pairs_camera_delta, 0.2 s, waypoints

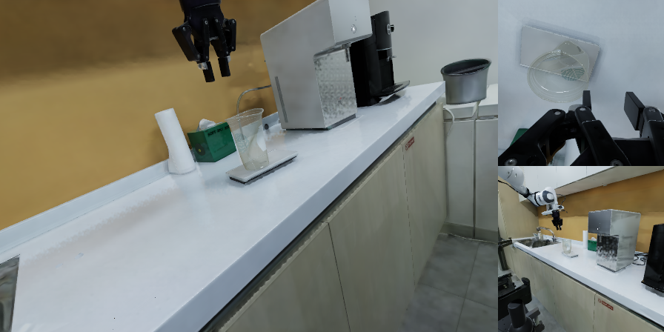R -63 -184 493, 18 87 46, -65 46 -61, 36. Camera 214, -27 -92 -30

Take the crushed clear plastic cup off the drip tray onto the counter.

position x=-10 y=+11 z=+25 rotation rx=+1.2 ry=-1.1 rz=-0.4 grip=-1
